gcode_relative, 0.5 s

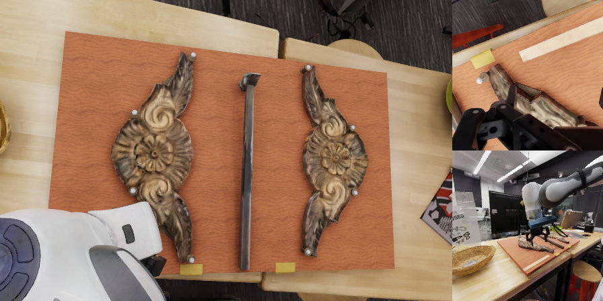R 370 214 115, -10 -24 -97, 48 84 -26, 89. Camera 449 193 732, 12 -24 -96, -5 -97 24

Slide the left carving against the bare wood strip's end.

G91 G1 X11.3 Y-30.0 Z-0.3 A6.2 B6.1 C18.5 S89.2
